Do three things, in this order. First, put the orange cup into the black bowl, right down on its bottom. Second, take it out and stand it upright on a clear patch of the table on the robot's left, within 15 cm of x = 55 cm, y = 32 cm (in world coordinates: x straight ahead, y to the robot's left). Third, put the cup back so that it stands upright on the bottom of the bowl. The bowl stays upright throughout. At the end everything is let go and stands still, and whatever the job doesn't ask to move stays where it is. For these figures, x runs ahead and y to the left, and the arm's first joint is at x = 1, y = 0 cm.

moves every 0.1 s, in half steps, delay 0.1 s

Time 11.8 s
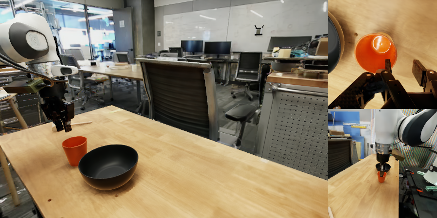C519 R416571392512599494410514542034e391431307

R507546490
R508552494
R512550497
R513542499
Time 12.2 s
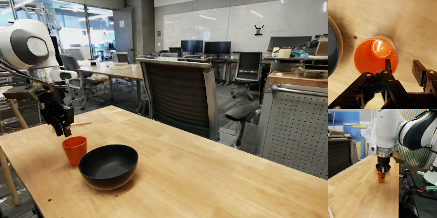C519 R416576391513599494410515541034e392432309

R511536499
R511530499
R509528500
R509528500
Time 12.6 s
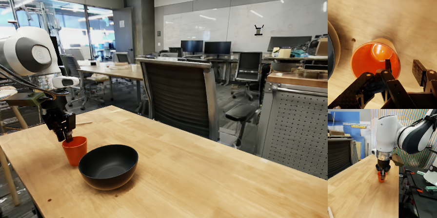C519 R417580390513599494410514541034e394433312

R509528500
R509522500
R507516501
R508512503
